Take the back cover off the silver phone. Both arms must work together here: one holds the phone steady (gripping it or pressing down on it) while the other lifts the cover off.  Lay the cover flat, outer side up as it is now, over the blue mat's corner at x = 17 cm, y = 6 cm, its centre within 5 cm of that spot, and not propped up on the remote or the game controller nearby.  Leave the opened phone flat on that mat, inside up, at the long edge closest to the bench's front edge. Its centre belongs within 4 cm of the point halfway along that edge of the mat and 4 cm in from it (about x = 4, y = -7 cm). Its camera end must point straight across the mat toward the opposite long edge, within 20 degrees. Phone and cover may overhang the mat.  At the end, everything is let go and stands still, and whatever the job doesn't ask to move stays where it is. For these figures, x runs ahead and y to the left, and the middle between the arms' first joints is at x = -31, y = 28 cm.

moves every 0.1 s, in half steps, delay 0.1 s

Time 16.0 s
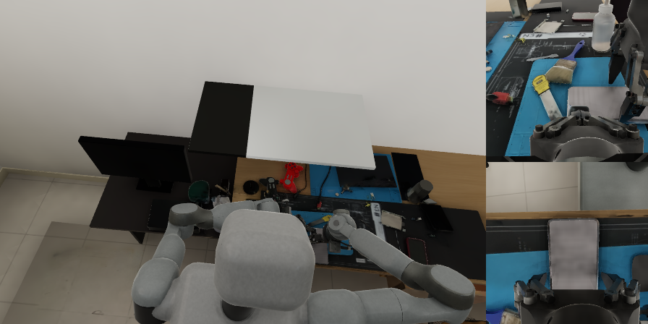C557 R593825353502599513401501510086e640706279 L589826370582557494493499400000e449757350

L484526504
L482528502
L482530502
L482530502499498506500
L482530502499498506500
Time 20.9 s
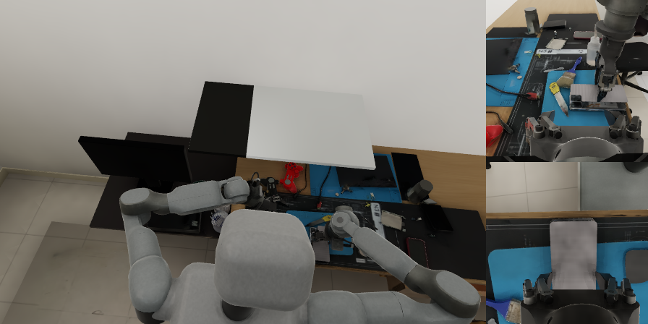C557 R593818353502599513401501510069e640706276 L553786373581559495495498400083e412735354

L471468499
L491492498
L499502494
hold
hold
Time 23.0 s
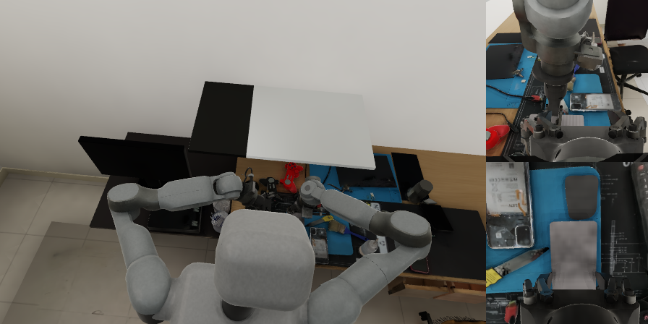C557 R570821386502599513401501510069e625702319 L548779373581559495495499400089e405726354

R491518512e483490523
R498518509
R498514509
R497514505
R499514502
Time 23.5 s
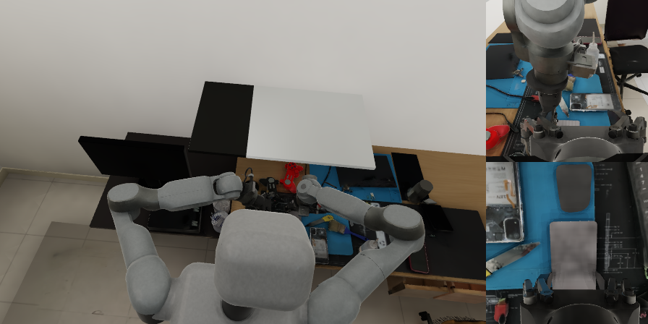C557 R568824389502599513401500510069e622701323 L548779373581559495495499400089e405726354

R499512502
R499512504
R499512504e489492513
R500510502e490490511
R504504501
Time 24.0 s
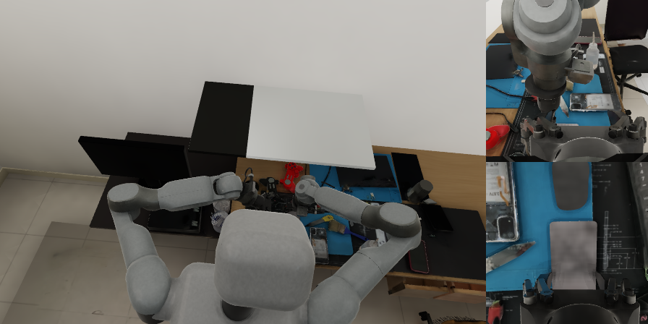C557 R567826389501599513401500510069e621702325 L548779373581559495495499400089e405726354

hold
hold
hold
R500502502500500500514
R500500502500500500512
R500500500500500500509
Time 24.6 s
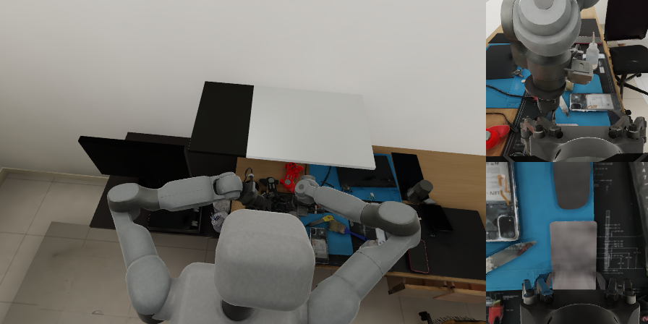C557 R567827390502599513401500510075e620701326 L548779373581559495495499400089e405726354

hold
hold
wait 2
R501492498
R501482498
R506462492500500500509
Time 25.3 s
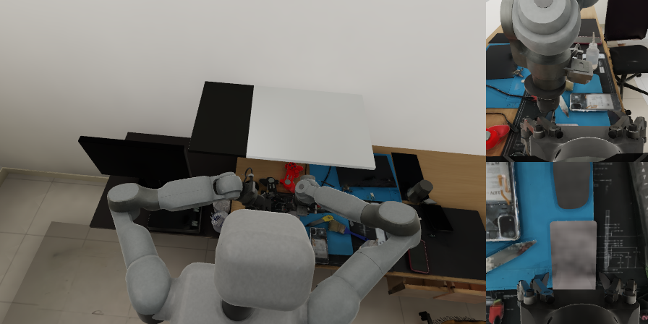C557 R567826390502599513401500510080e621700325 L548779373581559495495499400089e405726354

R510446489500500500509
R518432481500500502507
R527426473
R533424465e534460436
R536428461e533462432
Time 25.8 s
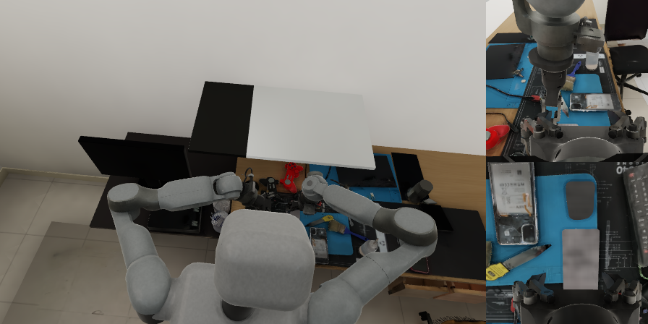C557 R571812384501599512400500510088e626694316 L548779373581559495495499400089e405726354

R533440465
R527452473
R515474484
R505490495
hold
